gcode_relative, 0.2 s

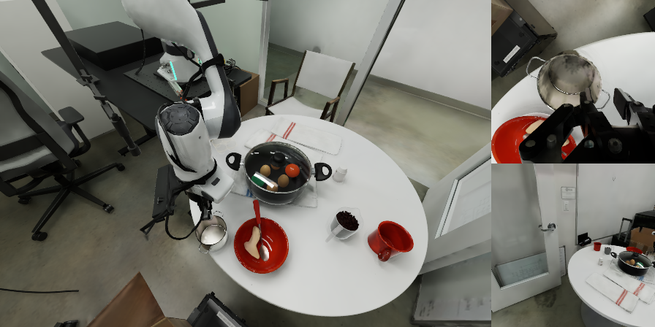R 524 -405 102, 0 0 -100, -76 65 0, 30. Camera 775 -556 631, -40 53 -75, 79 61 1

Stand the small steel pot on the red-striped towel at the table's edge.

G91 G1 X5.7 Y-2.0 Z0.0 A-0.2 B0.2 C3.7 S29.9
